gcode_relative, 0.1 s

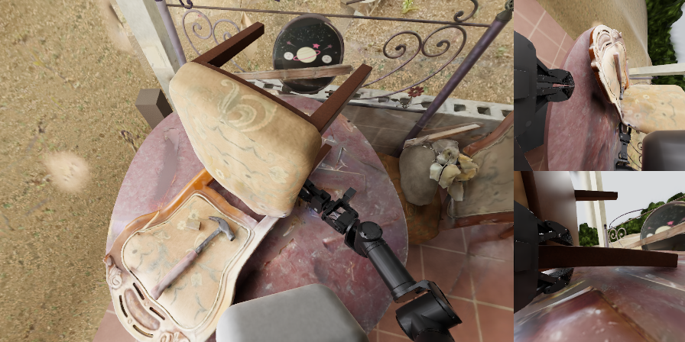R 589 -76 62, 72 68 -16, -20 -2 -98, 54. L -83 201 60, 90 11 -43, 13 -99 0, 0. Camera 158 11 960, 47 7 -88, 3 -100 -6

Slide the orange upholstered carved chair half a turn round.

T1 G91 G1 X-0.8 Y-1.2 Z1.1 A0.0 B0.0 C0.0 S13.5
